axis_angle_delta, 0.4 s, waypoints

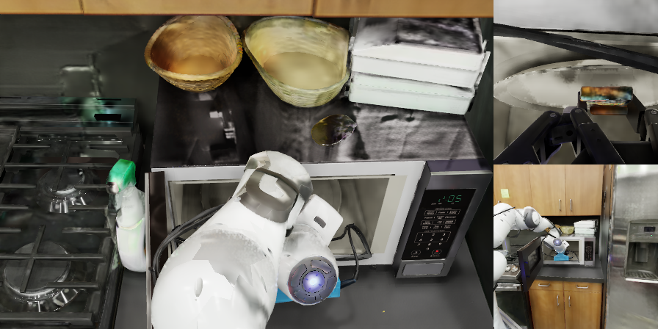R 801 252 104, 68 42 -60, -52 85 0, 43. Camera 153 5 953, 63 31 -71, 44 -90 1

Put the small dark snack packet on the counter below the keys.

position: -7.4 -7.5 1.9; rotation: 0.75 -0.03 0.66 0.3; gripper: 0.2
